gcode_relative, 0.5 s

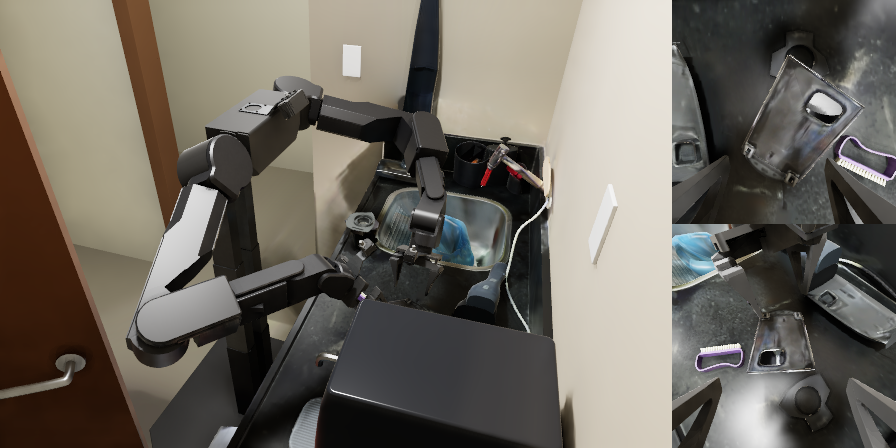R 459 -169 200, 46 61 -64, 80 -60 0, 99. L 535 -61 146, -4 -46 -89, -100 8 0, 75. Base. Camera 687 -985 959, -29 77 -56, 94 35 0

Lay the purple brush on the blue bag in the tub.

T1 G91 G1 X0.0 Y0.0 Z0.0 A0.0 B0.0 C0.0 S99.8
T2 G91 G1 X-26.6 Y1.9 Z20.2 A0.4 B-0.7 C20.9 S74.4
